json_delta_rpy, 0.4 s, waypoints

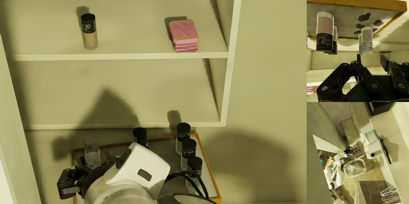R 664 -244 904, 83 -36 -42, 41 91 1, 46. Camera 169 65 1504, 57 -52 -63, -68 -74 -1

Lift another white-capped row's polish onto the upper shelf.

{"arm": {"position": {"x": 29.1, "y": -16.1, "z": -28.6}, "rotation": {"roll": -0.4, "pitch": 0.5, "yaw": -0.6}, "grip": 0.54}}
